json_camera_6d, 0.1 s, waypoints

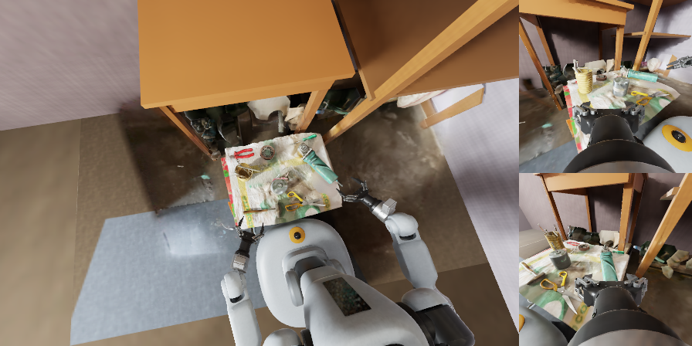R 445 51 900, -51 -55 66, 80 -58 13, 102. L -30 234 874, 26 -74 62, 96 28 -7, 102. Camera 1022, 0 -21 -98
{"right": {"position": [0.445, 0.051, 0.900], "rotation": [-0.317, -0.595, -0.739, 0.801, -0.585, 0.128], "gripper": 0.102}, "left": {"position": [-0.030, 0.234, 0.874], "rotation": [0.121, -0.610, -0.783, 0.958, 0.279, -0.070], "gripper": 0.102}}

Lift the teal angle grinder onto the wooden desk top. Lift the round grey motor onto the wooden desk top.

{"right": {"position": [0.413, 0.005, 0.918], "rotation": [-0.315, -0.592, -0.742, 0.805, -0.581, 0.122], "gripper": 0.102}, "left": {"position": [0.017, 0.196, 0.893], "rotation": [0.154, -0.540, -0.827, 0.911, 0.401, -0.092], "gripper": 0.102}}
